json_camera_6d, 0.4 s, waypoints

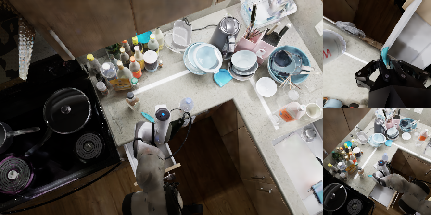R 3 113 1466, 0 24 97, -61 77 -19, 22. Camera 1464, 1 -23 -97
{"arm": {"position": [0.003, 0.113, 1.466], "rotation": [0.796, 0.589, -0.142, -0.605, 0.772, -0.192], "gripper": 0.022}}

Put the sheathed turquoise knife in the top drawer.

{"arm": {"position": [0.002, 0.103, 1.422], "rotation": [0.796, 0.589, -0.142, -0.605, 0.772, -0.192], "gripper": 0.000}}
